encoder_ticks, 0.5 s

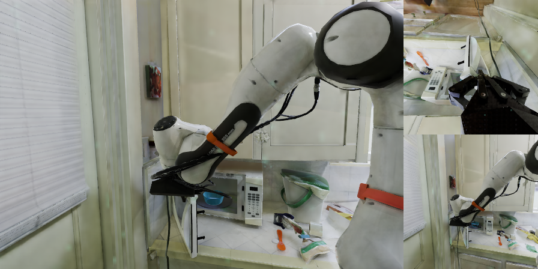R joints -11 0 30 -129 -42 137 91, 569 118 242, 37 -35 -86, 67 74 -1, 0. Camera -71 434 560, 85 -52 -10, -53 -85 -1
1925,2043,2392,583,1567,3610,3082,0

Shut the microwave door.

1853,1923,2227,421,1626,3790,2850,0
